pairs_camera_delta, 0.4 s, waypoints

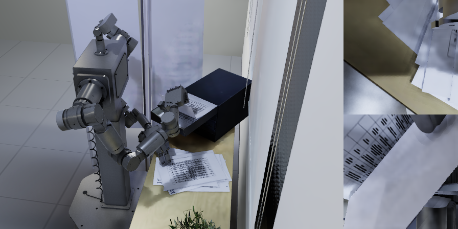R 36 -46 1985, 28 50 82, -45 82 -35, 0, tips -62 -88 113, -60 -94 119, -32 -96 99, -6 -90 64. L -88 230 2052, -11 84 53, 83 37 -42, 95, tips -60 62 142, -80 167 130, -60 197 128, -11 105 32. Camera 1374, 0 -83 -56

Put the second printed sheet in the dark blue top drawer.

R: position x=+7 y=-5 z=+8 rotation rx=+0.5 ry=+0.0 rz=-0.3 thumb thumb_x=+0 thumb_y=+0 thumb_z=+0 index index_x=+0 index_y=-1 index_z=+1 middle middle_x=+0 middle_y=+0 middle_z=+0 ring ring_x=+0 ring_y=+0 ring_z=+0 | L: position x=+0 y=+0 z=+0 rotation rx=+0.0 ry=+0.0 rz=+0.1 grip=+1 thumb thumb_x=+0 thumb_y=+0 thumb_z=+0 middle middle_x=+0 middle_y=+0 middle_z=+0 ring ring_x=+0 ring_y=+0 ring_z=+0
